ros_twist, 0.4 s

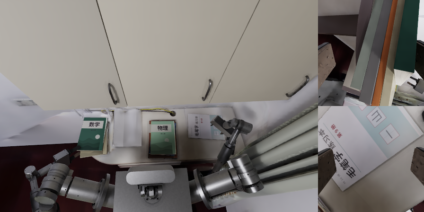R 369 -461 156, 29 -4 -96, -68 -71 -18, 78. L 296 540 27, 64 -66 -39, 27 -29 92, 78. Camera -97 -20 1296, 51 -3 -86, -5 -100 1

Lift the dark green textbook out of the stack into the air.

right_twist: {linear: {x: 0.000, y: 0.000, z: 0.000}, angular: {x: 0.00, y: 0.00, z: 0.00}}
right_gripper: {position: 0.077}
left_twist: {linear: {x: -0.037, y: 0.041, z: 0.000}, angular: {x: 0.00, y: 0.00, z: 0.00}}
left_gripper: {position: 0.078}
